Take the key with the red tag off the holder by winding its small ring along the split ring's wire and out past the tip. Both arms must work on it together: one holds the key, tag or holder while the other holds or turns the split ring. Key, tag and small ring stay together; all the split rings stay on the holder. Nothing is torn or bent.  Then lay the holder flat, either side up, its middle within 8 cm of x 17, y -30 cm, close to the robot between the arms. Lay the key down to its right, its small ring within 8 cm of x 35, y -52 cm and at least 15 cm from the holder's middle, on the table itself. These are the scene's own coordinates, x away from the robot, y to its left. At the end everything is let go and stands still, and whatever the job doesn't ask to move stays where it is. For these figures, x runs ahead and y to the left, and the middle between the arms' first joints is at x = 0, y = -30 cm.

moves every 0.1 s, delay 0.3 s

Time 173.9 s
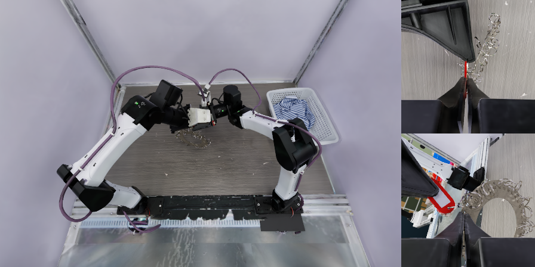C560 R487657347404505471487582556002 L491646344557577529507530405004

R500504500 L508514510
L507511508
R500499497 L505507505
R500497495 L502503503
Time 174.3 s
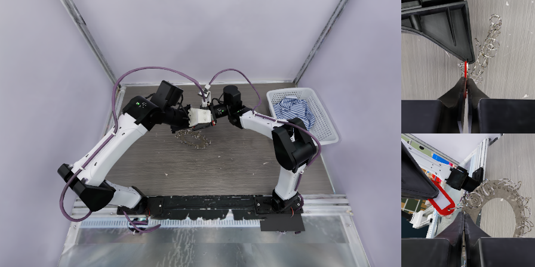C560 R487658348404505472488582555002 L492647345557577528506530405004

R500496494500497501498 L501501502
R500496494501497501498 L501501502
R500496494501497501498 L501501502
R500496494501497501498 L501501502
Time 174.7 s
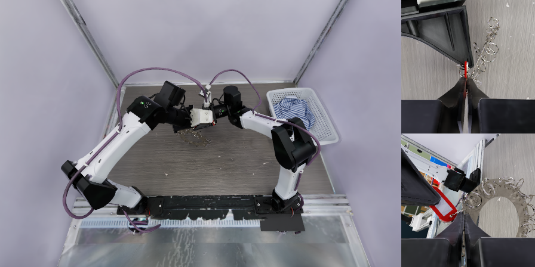C560 R488659349404506474490583555002 L493649346557577527505530405004

R500496494500497501498 L500501502
R500496494 L500500502
R500496494
R500495495
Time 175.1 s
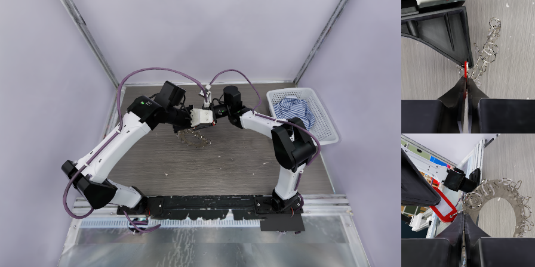C560 R488660349404506474490583555002 L493649346557577527505529405004

R501496496
R501496496
R501496497
R501496497 L500500502
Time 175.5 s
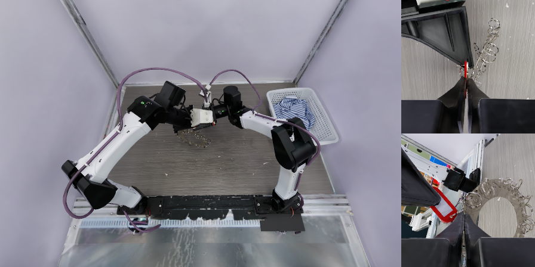C560 R488660349404506474490583555002 L493649346557577527505529405004

R500496497 L499500502
R500496498 L499500502
R500496498 L499500502
R500496498 L499500502
